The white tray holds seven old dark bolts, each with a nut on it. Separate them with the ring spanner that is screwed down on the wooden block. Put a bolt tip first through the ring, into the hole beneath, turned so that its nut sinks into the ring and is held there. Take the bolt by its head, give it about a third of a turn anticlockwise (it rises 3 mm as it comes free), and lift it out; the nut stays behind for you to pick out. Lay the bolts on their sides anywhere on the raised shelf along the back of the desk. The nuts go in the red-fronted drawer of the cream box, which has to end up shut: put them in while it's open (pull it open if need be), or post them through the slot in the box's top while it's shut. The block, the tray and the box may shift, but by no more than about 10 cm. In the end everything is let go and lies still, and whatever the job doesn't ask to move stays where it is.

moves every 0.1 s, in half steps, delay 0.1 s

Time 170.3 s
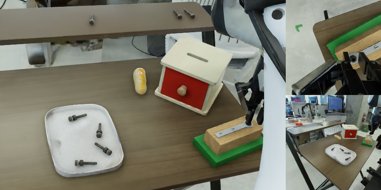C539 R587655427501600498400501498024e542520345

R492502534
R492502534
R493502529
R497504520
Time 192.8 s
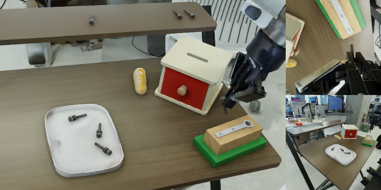C539 R567638420468595499503500400013e555506329

R559502547500496541490
R560506549501496543490
R550506548501496538490e575570556
R544512546502496536490e575574552
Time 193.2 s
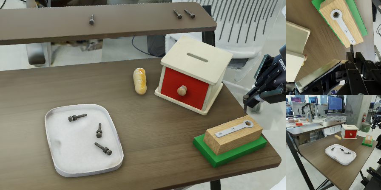C539 R579639424453588498501499400013e564513337

R534516543503496533490
R523514540503494530490
R508518535505494525490
R494518531505494520490
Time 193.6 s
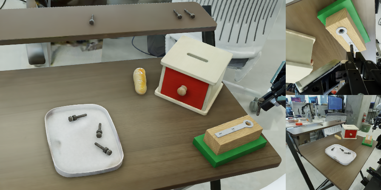C539 R588643427443582498500498400013e573522342

R484516525505494518490
R480510521504494516490
R479504516506494515490
R481502515505494513490
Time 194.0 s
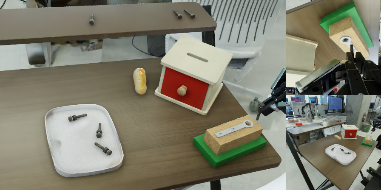C539 R590648429440580498500497400013e576527346

R480500514505494513490
R479500512505494513490
R479498512507494512490
R479492512507494512490
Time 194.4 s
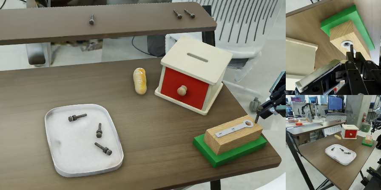C539 R590651429440580498500497400013e577529347

R479488512506494510490
R479484512506496510490
R479484512506496510490
R479484512506496510490
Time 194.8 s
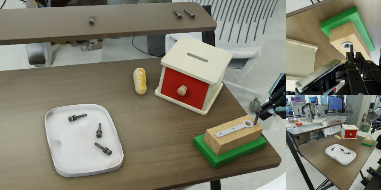C539 R589651429439579498500498400013e577530347

R484486509505496509490
R491490505504496507490
R497496502
hold
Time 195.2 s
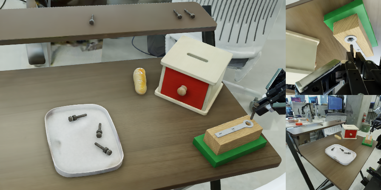C539 R587649430436577499502500400013e577530347

hold
hold
hold
hold
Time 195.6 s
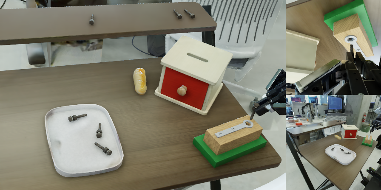C539 R588649430435576499503501400013e578531347

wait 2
R499502498
R499506498
R500510500
R498514501
R498516501
R499516503
R502516503
R503516505
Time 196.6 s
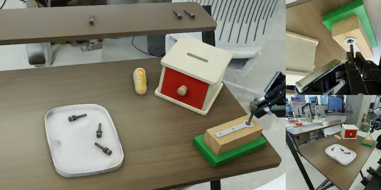C539 R587651430435576498503500400013e578531348

R503512505
R503510505
R503506505
R503506505
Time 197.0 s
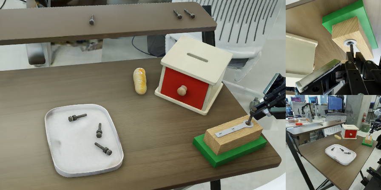C539 R587652430435576498503500400013e578532348

R503506505
R503506505
R503506505
R502504503
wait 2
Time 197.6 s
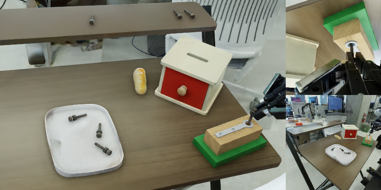C539 R587653430436576499503500400013e578532348

R500504500
R500506500
R500508500
R500510500
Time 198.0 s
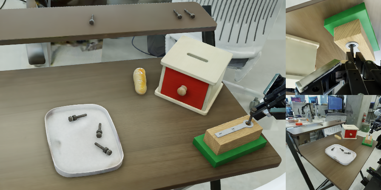C539 R587653430436577499503501400013e578533348

R500510500
R500510500
R501508502
R501504502
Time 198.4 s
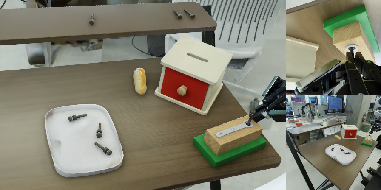C539 R587655430436577499503500400013e578533349

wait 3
R501504502
R500508500
R500512500
R500516500
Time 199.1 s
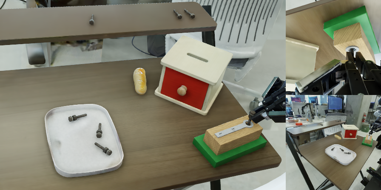C539 R587656430436577499503500400013e578534349

R501512502500500500527
R501506502500500500527
R501502502500500500527
R500500500500500500518
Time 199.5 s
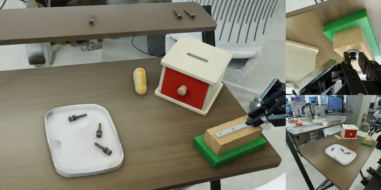C539 R587657430436577499503500400032e579535350

R500490500498504497509
R499482498499506494500
R497476499498514485500
R493468495498520476500
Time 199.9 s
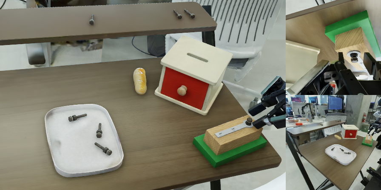C539 R588657432437578500502501400041e578534349

R487470489495528466500
R481472479491532459500
R482476471489534456500
R483480466488534454500
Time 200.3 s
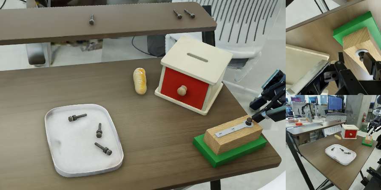C539 R588656435450586507489502401041e572528348

R487484461486534455500
R493484458483536454500
R495486459482536455500
R495486464482536455500
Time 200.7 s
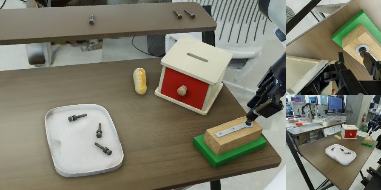C539 R587655435472596509472501404041e561521346

R497490467480536456500
R498494471480536456500
R501500474485526469500
R504506479491516480500
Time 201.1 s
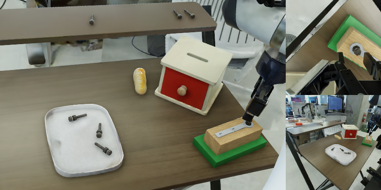C539 R585655433493600503457499410041e551519345

R514512480496510489500
R522514483497506490500
R521512484498504492500
R513506486496544493500
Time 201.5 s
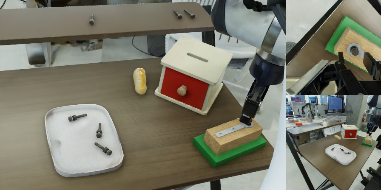C539 R585657432497600501453500412041e547520346

R509502488497582495500
R506498490497612495500e477502499
R502498492498626497500e470502501
R500498491498632497500
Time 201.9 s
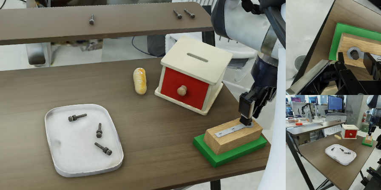C539 R586658431499600501423499436041e546521347

R501498490498636497500
R501498490496636497500
R499498489497636499500
R498498488496636500500
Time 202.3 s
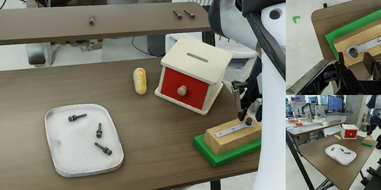C539 R586658432500600502400500499041e541522347

R498498488496638500500
R499498487494638501500
R499498489494636501500e465512504
R498496492496596500500e478508501
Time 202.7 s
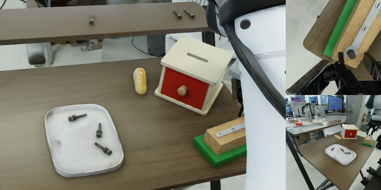C539 R586658431500600502423499564041e536524348

R498496492496556500500
R498494492496528500500
R498494492496514500500
R498494492496510500500
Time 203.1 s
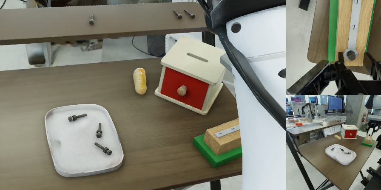C539 R587658431500600502445499584041e534525348

R496494493496506500500
R494496494
R496498497
hold
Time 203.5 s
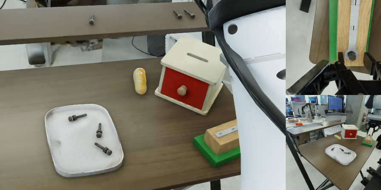C539 R586657430500600500448500585041e533525348

hold
hold
hold
hold
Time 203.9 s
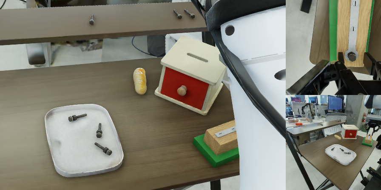C539 R586658430500600500448500585041e533525348

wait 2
R501500497500500500490
R501500497500500500490
R501500497500500500482
R501500497500500500490
R501500497500500500473
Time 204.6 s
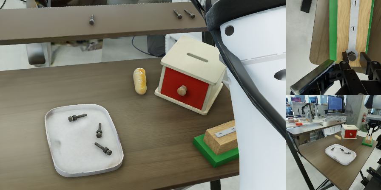C539 R586658430501600500448500585020e533525348

R501500497500500500480
R501500497500500500482
R501500497500500500488
R501500497500500500488
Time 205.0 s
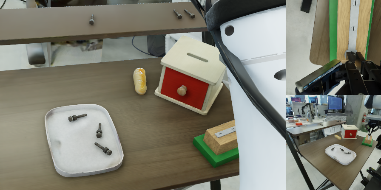C539 R586658430501600500448500585013e533525348

R501500497500500500488
R501500497500484500490
R501500497500468500490
R501500497500446500490
R501500497500430500490
R501500497501410502490
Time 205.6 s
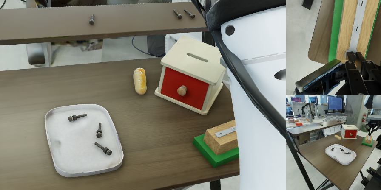C539 R586658430501600499435501576013e533525348

R501500497501394502490
R501498497501374502490
R501498497501358502490
R501498497501348502490
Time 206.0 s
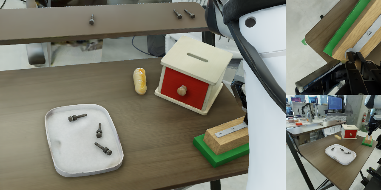C539 R586658430501600498403501522013e539523347

R501498497504342503490e568472482
R501498497504340503490e570474481
R501498497504340503490
R501500497505340502490
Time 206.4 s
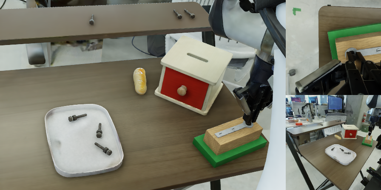C539 R586657430500600497417498445013e547520346

R501500497505340502490
R501500497505388502490
R502498499505434502490
R502498499504468500490
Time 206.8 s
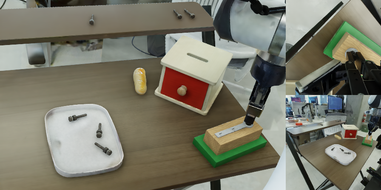C539 R586657430500600497462498408013e552519345

R502498499506484499490
R502498499506492499490
R502498499506494499490
hold
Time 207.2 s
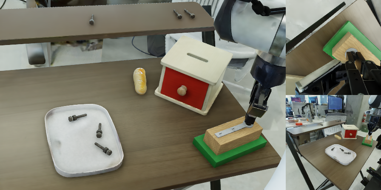C539 R586657430500600498470498404013e553519345

hold
hold
hold
hold
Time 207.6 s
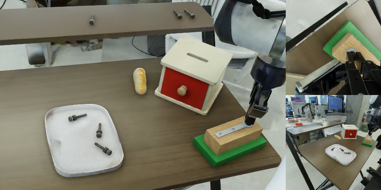C539 R586657430500600500472500404013e554518344

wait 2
R500494500
R500488500
R500482500
R500476500
R500468500
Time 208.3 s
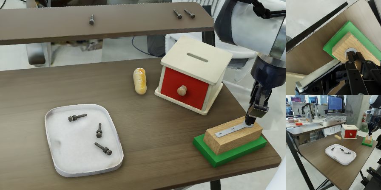C539 R586656430500600501472501404013e554517343

R500464500
R500458500
R500454500
R500450500
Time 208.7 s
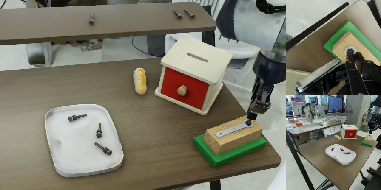C539 R586653430500600501473501404013e554516342

R500446500
R500442500
R497440499496504500490
R494432497494506501490
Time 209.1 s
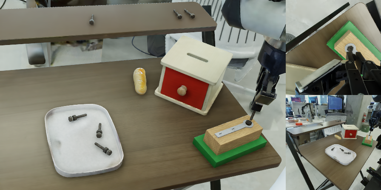C539 R587646431501600502474502404013e554513338

R490426494494506501490
R464414506494518501490
R441406517496528500490
R418418530496536500490
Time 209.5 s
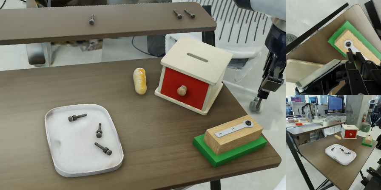C539 R587636431500600502470502405013e554509334

R407434534496538500490
R408452536494540501490
R410466537494542501490
R413472537493544499490
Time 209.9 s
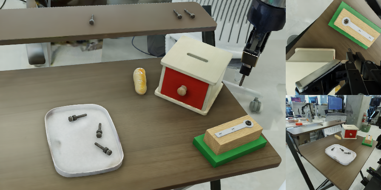C539 R574626435500600503454502411013e550506330

R422476537493540499490
R420480541493540499490
R417484544495542498490
R425490542494540497490
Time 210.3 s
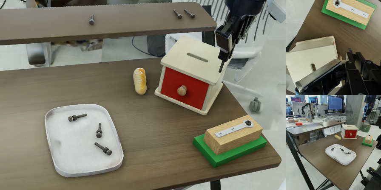C539 R562622440499600503438501422013e546506330

R419494543495540498490
R414496546496542500490
R425496542496538500490
R417498544501540506490
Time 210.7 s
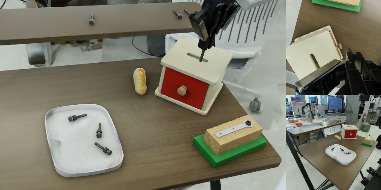C539 R551620445499600504424502435013e543508332

R412498547508542509490
R426500540508534509490
R420500545513534511490
R413500549519538513490
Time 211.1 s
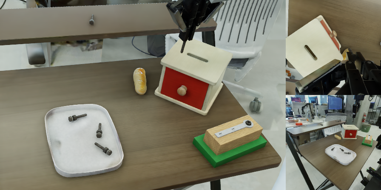C539 R541619449497600508414501449013e540509333

R427504541515532510490
R420506538518532511490
R414508539522536511490
R428508531519530510490
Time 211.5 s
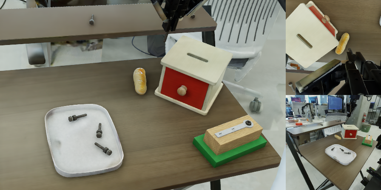C539 R531617455494598518407501463013e537509333

R418510530521530509490e471508502
R414510535524532510490
R427510530520528507490
R421512531522524506490
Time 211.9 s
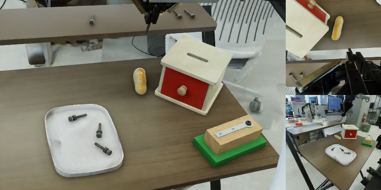C539 R521617460493595532403501476013e534509332

R417514536526524506490
R425514533525522504490
R418518535527516503490
R416518538529510502490
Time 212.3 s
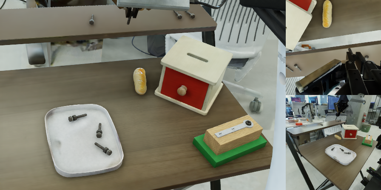C539 R510617465493589545401499486013e529511333

R413516542531506501490
R411520546533504502490
R407522548533504502490
R405524551533504502490
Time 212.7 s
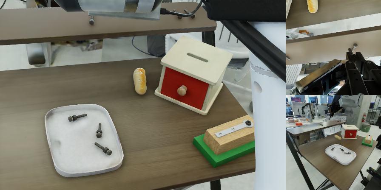C539 R496618470492579561401499488013e521516335

R428520543523504501490
R425520547525504500490
R420518554528504500490
R414520555529504502490
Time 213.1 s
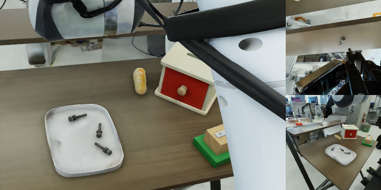C539 R488620473492571569401500488013e513522336

R403532557529502502490
R402538555529502502490
R417536549526502501490
R430540542523502501490
